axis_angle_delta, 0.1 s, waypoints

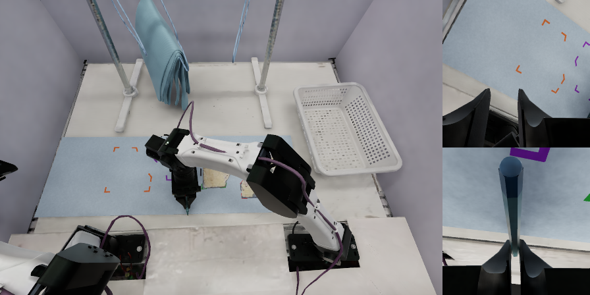R 126 94 29, -25 5 -97, 14 -99 -9, 7. L 139 433 284, 64 21 -74, 51 -84 20, 25. Camera -10 7 692, 44 -3 -90, -1 -100 3

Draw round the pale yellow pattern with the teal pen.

right position: 3.0 -1.0 1.8; rotation: 0.70 -0.60 0.39 7.0; gripper: 0.0
left position: 3.5 -2.0 -1.5; rotation: 0.21 -0.67 -0.71 3.9; gripper: 2.4
